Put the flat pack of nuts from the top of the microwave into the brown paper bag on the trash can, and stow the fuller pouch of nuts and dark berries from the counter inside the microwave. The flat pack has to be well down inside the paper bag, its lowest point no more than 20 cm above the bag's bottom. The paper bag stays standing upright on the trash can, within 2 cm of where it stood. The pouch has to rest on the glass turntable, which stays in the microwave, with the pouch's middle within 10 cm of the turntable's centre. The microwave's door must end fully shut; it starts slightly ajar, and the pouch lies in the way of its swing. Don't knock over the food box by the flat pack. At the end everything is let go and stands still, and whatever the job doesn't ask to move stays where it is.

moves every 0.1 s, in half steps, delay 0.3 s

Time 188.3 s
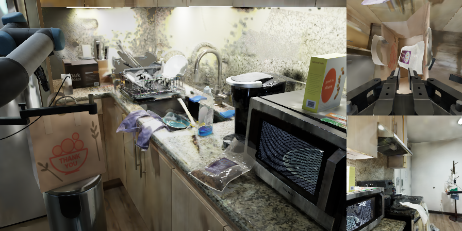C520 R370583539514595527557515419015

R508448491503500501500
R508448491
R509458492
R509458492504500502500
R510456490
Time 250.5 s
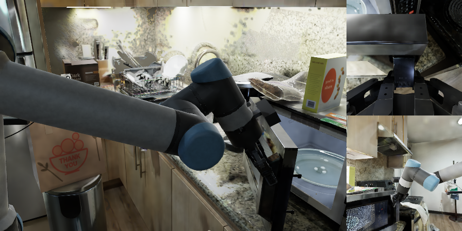C520 R560596390553585496493500400022

R451500512500514500490
R451500512500514500490
R452500514500516500490
R452500514501516502490
R459500512501514502490
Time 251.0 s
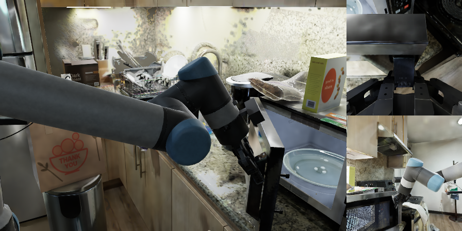C520 R553596392553585492485500401022

R457500513501514502490
R458500515500514500490
R456500516500514500490
R454500517500514500490
R453500518500514500490
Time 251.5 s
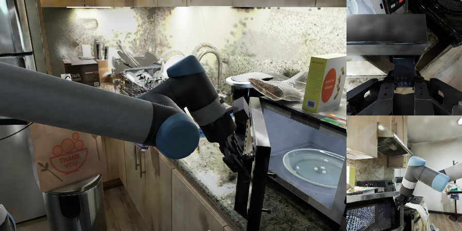C520 R546596393551585488477500403022

R454502520500516500490
R454502520500516500490
R459500517500514500490
R460500519500514500490
R460502519500514500490
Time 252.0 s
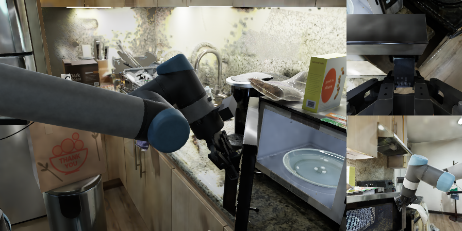C520 R540596396551585484470500405022

R459502521500514500490
R457502522500514500490
R456502523501516502490
R457502525501516502490
R455502526501516502490
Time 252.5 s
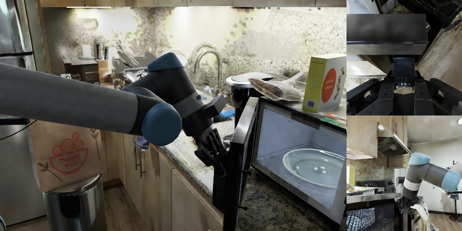C520 R533596399549585480462500407022

R462502522500514500490
R462502522500514500490
R463502524500514500490
R462502527500514500490
R462502527501514502490
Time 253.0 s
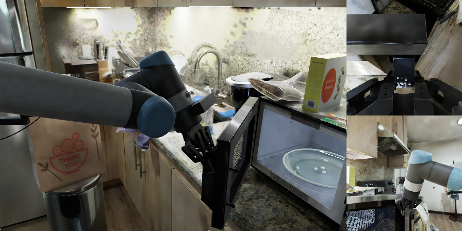C520 R527596402548585476455500411022

R460502528501516502490
R461502529501516502490
R461502529498516501490
R466502525498514501490
R468500525498514501490
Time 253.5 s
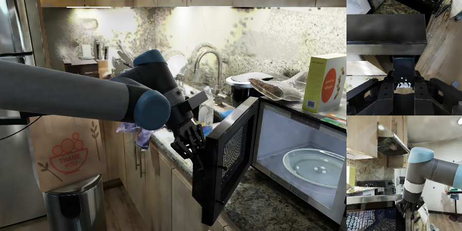C520 R521596406546585473448501414022

R469500527498514501490
R468502528498514501490
R467502531498516501490
R465502532498516501490
R465502532498516501490
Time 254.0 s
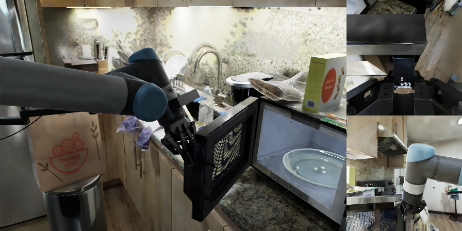C520 R516596410543585470442501419022

R465502532498516501490
R470502529498514501490
R472502528498514501490
R471502530498514501490
R472502532498516501490
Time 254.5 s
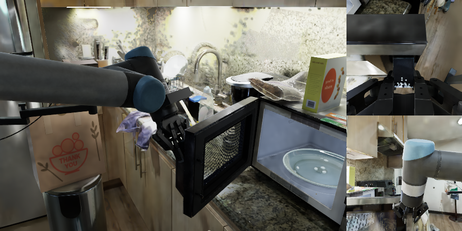C520 R510596415541585466435501424022

R471502533498516501490
R470502536498516501490
R470502536498516501490
R470502536498516501490
R474502531499514503490
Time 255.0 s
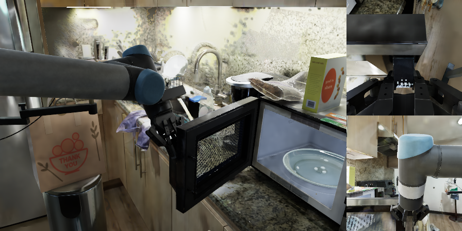C520 R506596420538585463430501429022

R476502530499514503490
R479502528499512503490
R480502525498512501490
R482502524498510501490
R484502523498510501490
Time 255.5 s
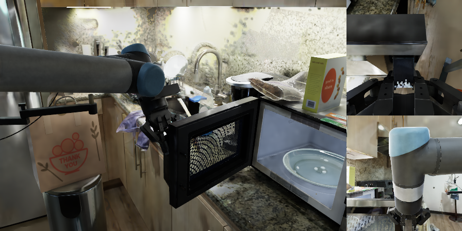C520 R501596426535585460424501435022

R484502521498508501490
R486502520498508501490
R489502518498508501490
R488502516501506502490
R490502515501506502490
